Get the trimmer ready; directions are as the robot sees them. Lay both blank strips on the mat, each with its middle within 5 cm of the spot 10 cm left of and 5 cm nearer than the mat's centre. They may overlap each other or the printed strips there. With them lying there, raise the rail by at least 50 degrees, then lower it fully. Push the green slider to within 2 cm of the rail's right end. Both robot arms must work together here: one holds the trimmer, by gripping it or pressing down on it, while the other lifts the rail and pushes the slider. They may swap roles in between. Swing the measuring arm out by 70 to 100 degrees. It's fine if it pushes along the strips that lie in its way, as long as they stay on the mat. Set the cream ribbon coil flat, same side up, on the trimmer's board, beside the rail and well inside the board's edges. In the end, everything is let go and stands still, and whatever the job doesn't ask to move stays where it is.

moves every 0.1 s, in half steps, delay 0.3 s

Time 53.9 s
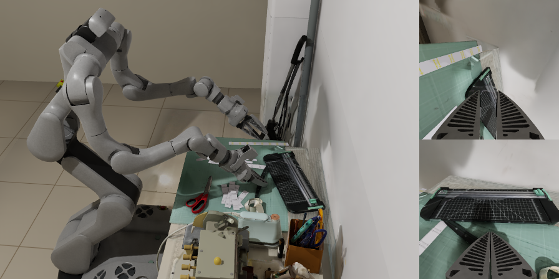C535 R558813626570570516524499403000e421755599 L561791687578555469551416480033e416751741

R464500518 L496492504e498486524
R460502524 L505490506
R459502526 L504488504
R457500533 L506488501
R457500535 L506488501
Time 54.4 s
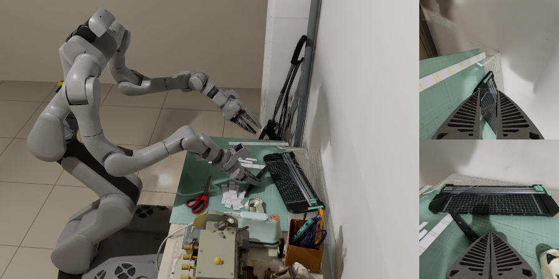C535 R550813629570570516524499403000e414757599 L558790692577556469552417479033e412748746

R460500538 L504492502e506488517
R466500536 L504494500e506486521
R473500529 L502498504
R480498524
R484498522
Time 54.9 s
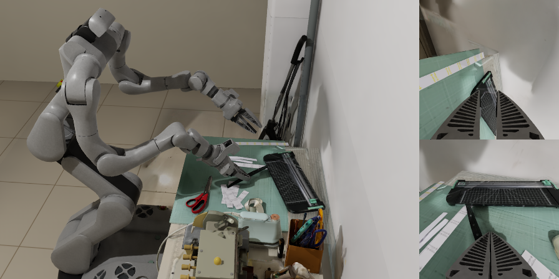C535 R541814637570570517524499403000e407758602 L558789692578555470551416480033e413748748

R488498519
R491498515e500500500 Le506484519
R493498513e502500498 Le508484521
R497496512 L501498508
R497494512
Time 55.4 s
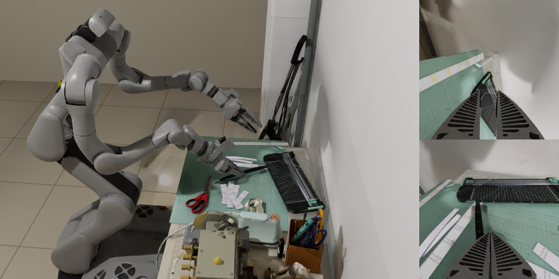C535 R537814642569570516524499403000e403758605 L558789691578555469551416480033e413747749

R497494512
R497494514
R497494514 Le506486517
R499494512 Le508484519
R501494506 L502500504
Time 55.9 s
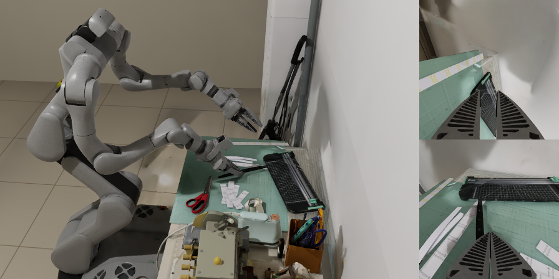C535 R535814644569570516524498403000e403758605 L558789692578555469551416480033e414745752

R502494504
R502496504
R500496502
R502496502
hold
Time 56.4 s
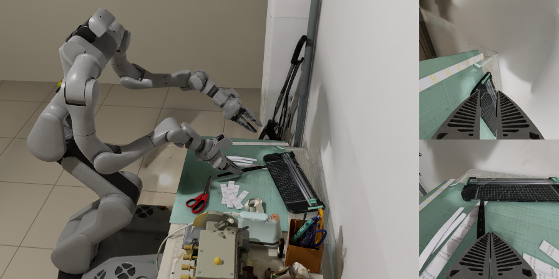C535 R535814645570570516524499403000e402758606 L558789692578555469551416480033e415743753

hold
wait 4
R513472472500498500540
R526444445500498500540
R524450425498508498540
R510470427498514498538
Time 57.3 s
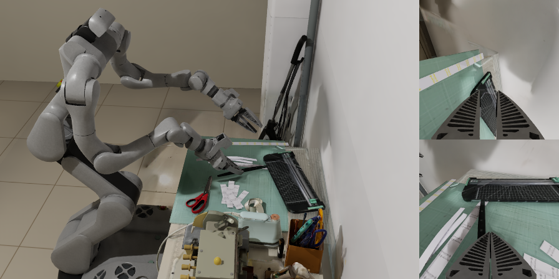C535 R536812644569570517524500403012e403758605 L558789692578555469551416480033e415743753

R500488440500514498528
R494496440500516498512
R491498433500520498500
R491498433500520496500
R493498428500520496500e474502497
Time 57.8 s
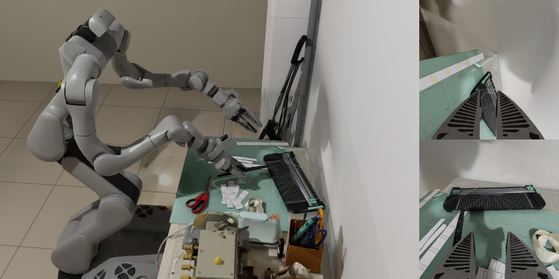C535 R539804627572569509514499401072e404758603 L558789692578555469551416480033e415743753

R492500426500520496500e477502494
R493500434500518496500
R494502460500512498500
R495500468500510500500
R496498464500510498500
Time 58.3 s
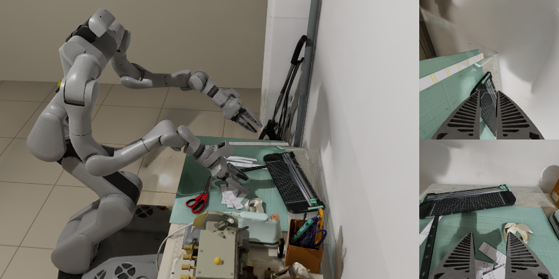C535 R538803610575566496497498400072e399759604 L558789692578555469551416480033e415743753

R496498464500510498500
R497500470500508498500
R497498474500506498500e495502490
R498500476e497502488
R498500480498504500500
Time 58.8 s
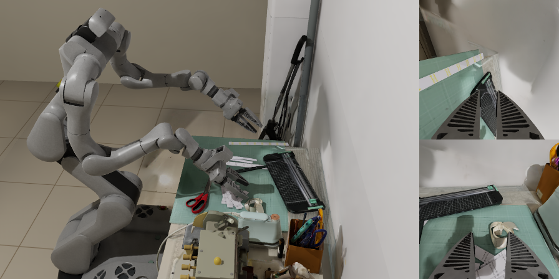C535 R538803603575566492489499401072e397759605 L558789692578555469551416480033e415743753

R499500486
R499500486500504500500
R498500482500504500500
R496500484498504498500
R497500488
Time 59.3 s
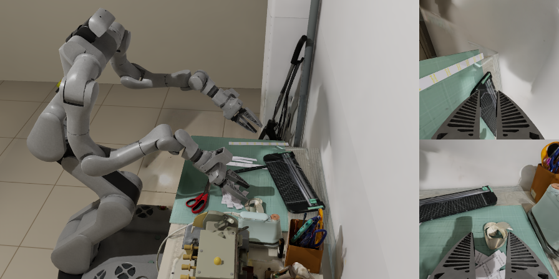C535 R538803599575565489486500401072e397759604 L558789692578555469551416480033e415743753

R497500492e499502488
R499500494e501502488
hold
hold
hold
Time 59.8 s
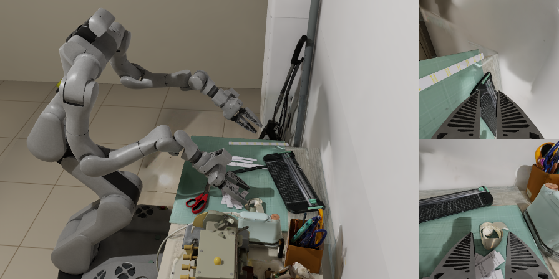C535 R537803597575565487484499401072e397759604 L558789692578555469551416480033e415743753

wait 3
R518512496
R531522493
R527514493
R519514494
R516520496
R513520493
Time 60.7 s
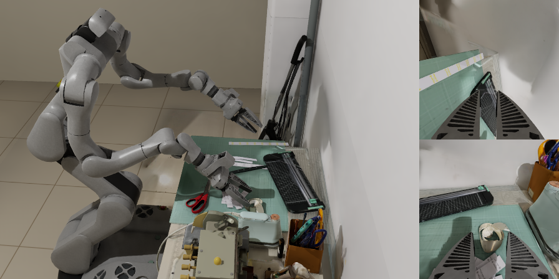C535 R541806597575565488484499401072e399759602 L558789692578555469551416480033e415743753

R507510493
R506508495
R506510495
R506510495
R506508495
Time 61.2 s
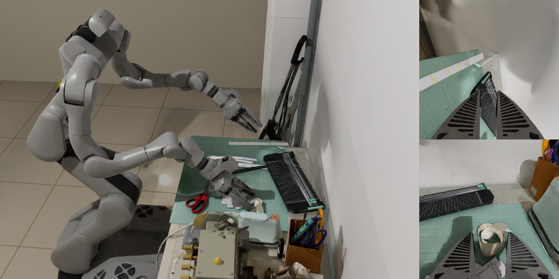C535 R544811597575565488484499401072e400759601 L558789692578555469551416480033e415743753

R506508495
R506508495
R504506496
R502502496
R502500496
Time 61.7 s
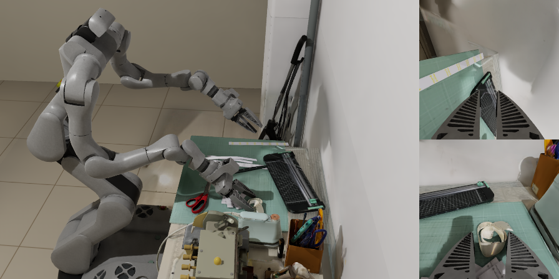C535 R544813597575565488484499401072e401759601 L558789692578555469551416480033e415743753

R502500496
R502498496
hold
hold
hold
hold
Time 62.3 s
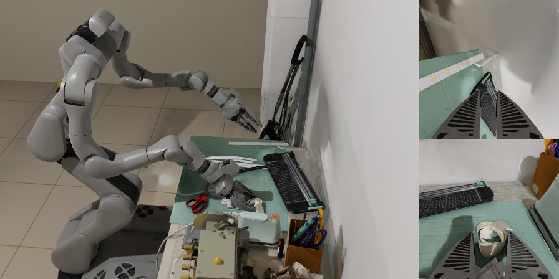C535 R545813596575565487484499401072e401759601 L558789692578555469551416480033e415743753

R500500500500502500495
R500500500500502500495
R500500500502500500495
R500502500500500500495
R500502500500500502495
R500500500500500500495
R498500502502500500495
R498502500502500500495
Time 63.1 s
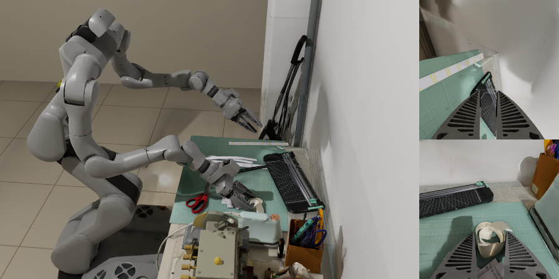C535 R545813596575565487484499401061e401759601 L558789692578555469551416480033e415743753

R498502502500500502495
R498502502500500502495
R500500502500500500495
R500500502500500500495
R500500500500500500495
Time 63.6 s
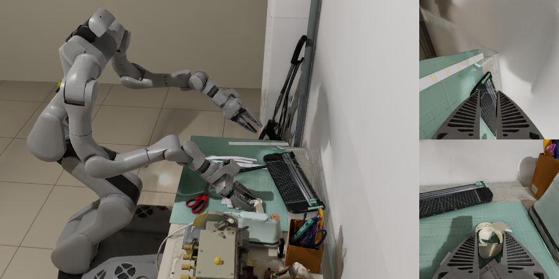C535 R545813596575565487484499401052e401759601 L558789692578555469551416480033e415743753

R500500500500500500495
R500500500500500500508
hold
hold
hold
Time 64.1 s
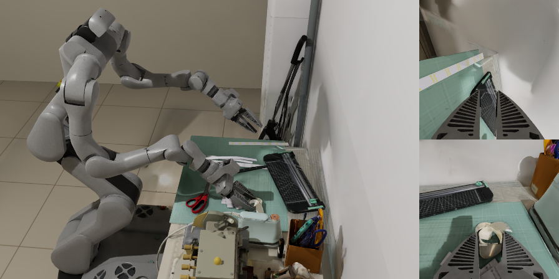C535 R545813596575565487484499401051e402759602 L558789692578555469551416480033e415743753

R500464500
R500426502
R527424511
R551446523
R564470532
R568488535
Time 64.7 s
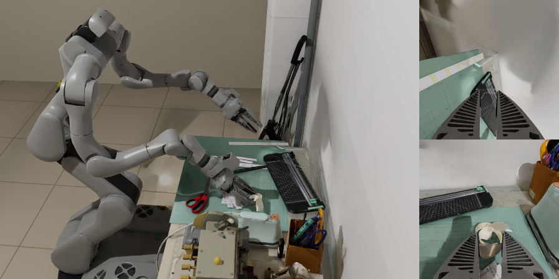C535 R546804597575565487484498401051e405758603 L558789692578555469551416480033e415743753

R572494531
R550490515
R550488515500504498500
R560494520
R572492531
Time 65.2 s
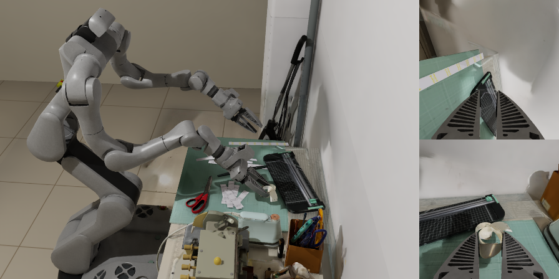C535 R560801605574566488484500401051e419754608 L558789692578555469551416480033e415743753

R550490517
R550488517
R559494522
R563492526
R548488517
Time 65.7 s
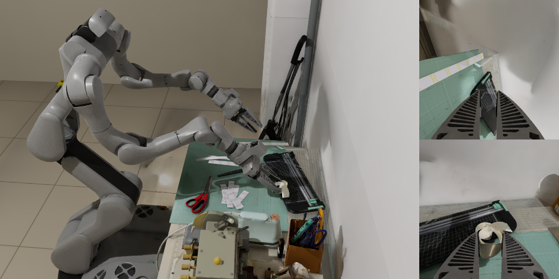C535 R572802610574566487483500401051e430749612 L558789692578555469551416480033e415743753

R535500512
R527512509e521488492
R523516506e519492490
R516506494
R508506497
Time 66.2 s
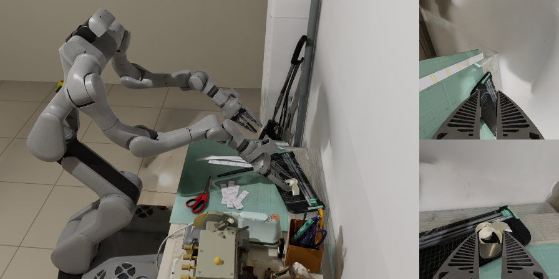C535 R582804617574566487483500401051e438744614 L558789692578555469551416480033e415743753

R504510500
R504512500
R504510498
R504508498
R504506498
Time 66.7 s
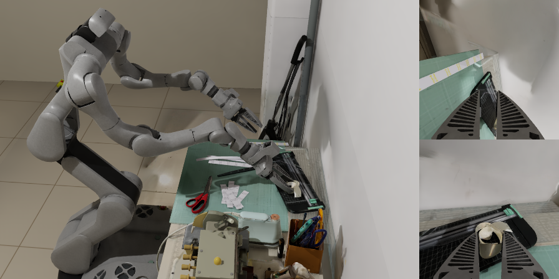C535 R584807616574566486482500402051e440743613 L558789692578555469551416480033e415743753

R504506498
R504506498e503502488
R504500496e503502488
R503498490
R501498494
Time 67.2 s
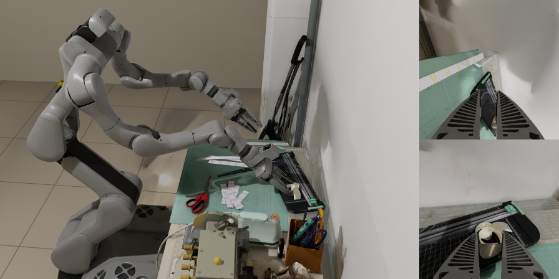C535 R584810617575565487483500401051e440743613 L558789692578555469551416480033e415743753

R502498496
R502498496
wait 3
R500500500500502500532
R500500500500502500532
R502500502500500500517
